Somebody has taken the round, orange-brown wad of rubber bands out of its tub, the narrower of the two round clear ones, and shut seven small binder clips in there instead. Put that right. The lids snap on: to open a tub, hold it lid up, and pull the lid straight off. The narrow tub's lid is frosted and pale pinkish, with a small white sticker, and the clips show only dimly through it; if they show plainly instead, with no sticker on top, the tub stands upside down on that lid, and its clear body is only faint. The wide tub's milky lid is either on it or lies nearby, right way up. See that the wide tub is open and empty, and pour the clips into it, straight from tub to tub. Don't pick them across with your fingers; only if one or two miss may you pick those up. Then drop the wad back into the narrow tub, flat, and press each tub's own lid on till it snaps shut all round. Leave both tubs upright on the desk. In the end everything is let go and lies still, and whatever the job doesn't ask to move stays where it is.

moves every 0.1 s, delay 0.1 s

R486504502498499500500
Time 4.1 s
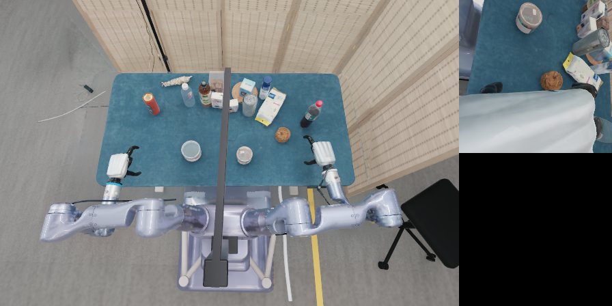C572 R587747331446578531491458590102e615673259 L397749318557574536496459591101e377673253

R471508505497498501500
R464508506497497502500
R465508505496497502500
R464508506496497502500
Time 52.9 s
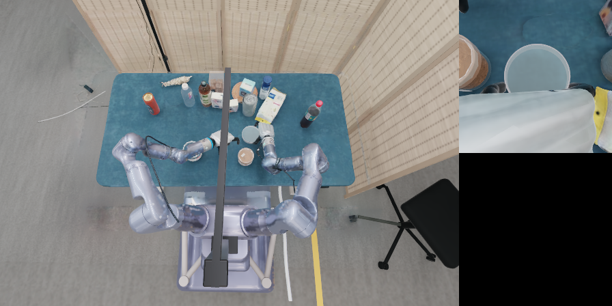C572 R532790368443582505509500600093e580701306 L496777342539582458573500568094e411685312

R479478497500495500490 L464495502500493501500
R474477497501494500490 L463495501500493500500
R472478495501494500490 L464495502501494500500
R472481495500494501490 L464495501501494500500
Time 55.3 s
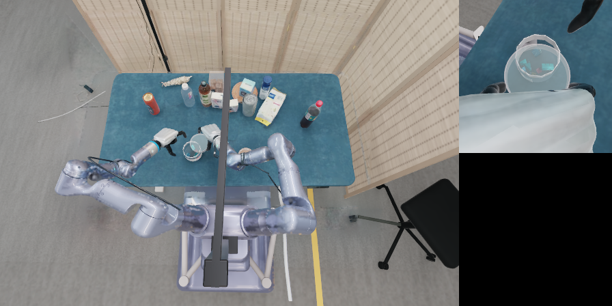C572 R466777353449582475457500590093e548694315 L437768343551582475543500590095e384669284

R491501498500498501490
R493501499500498501490
R493502498
R493501499500498500490
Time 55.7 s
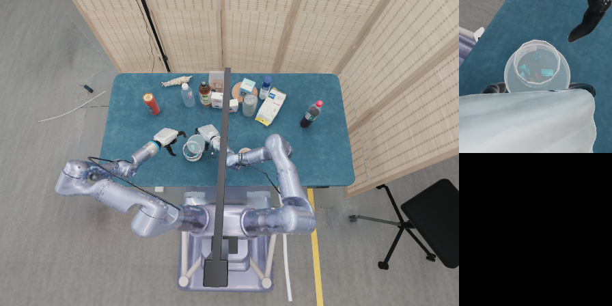C572 R463778352449582474455500589093e546695315 L437768343551582475544500590095e384669284

R492501498
R495500500
R497500499
hold
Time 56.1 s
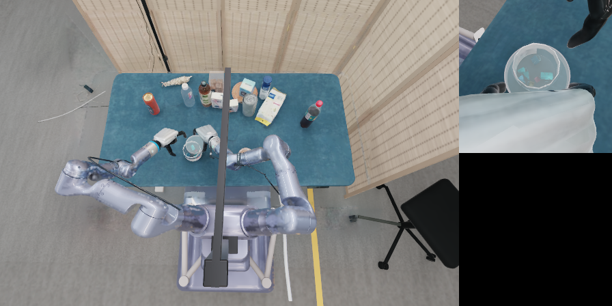C572 R461778352449582473453500588092e544697314 L437768343551582475544500590095e384669284

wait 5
R491504493505500505490
R483508486508500508490
R487509485506499505490
R495507496503500502490
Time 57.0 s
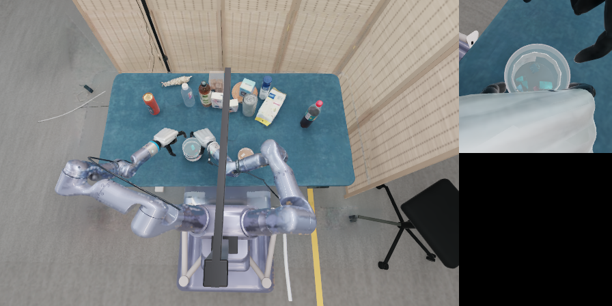C572 R456780347443579478453490588092e543704311 L437768343551582475544500590095e384669284

R499509502502501502490
R498509501
R497507502e493500499
R498505503497499497490e490489503
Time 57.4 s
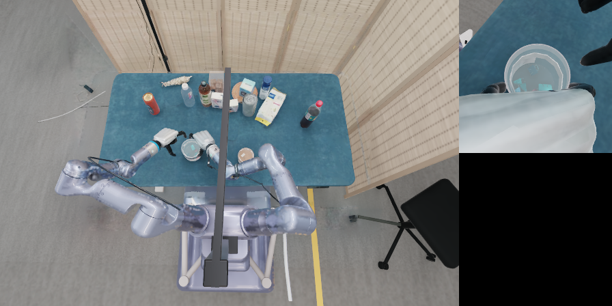C572 R455783349441578480454488588092e541706310 L437768343551582475544500590095e384669284

R499505501494499493490
R500505501494500493490
R500506500495501495490
R501506499497500498490
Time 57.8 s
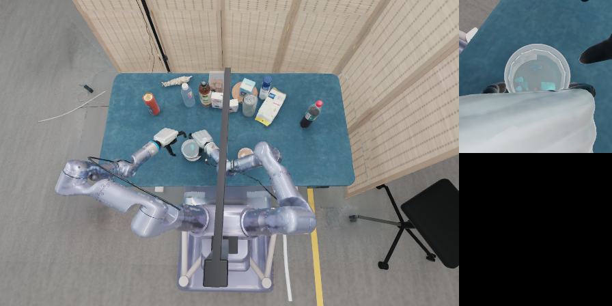C572 R455786348449582474453499588092e537703311 L437768343551582475544500590095e384669284

R501506500
R502507499
R502508498
R503510497
